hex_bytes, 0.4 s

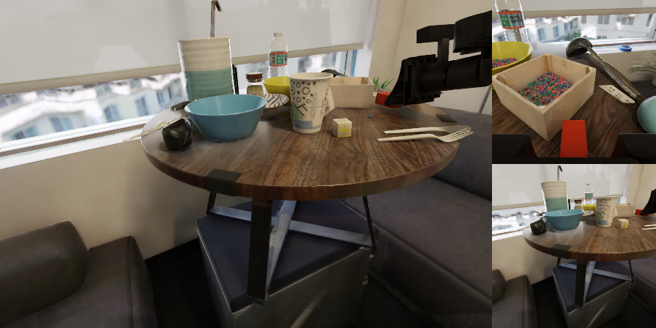R 369 169 615, -30 27 92, 95 0 31, 25. Camera 189, -3 47 88, 100 6 0

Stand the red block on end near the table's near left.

A297CE7727C884582EFFF
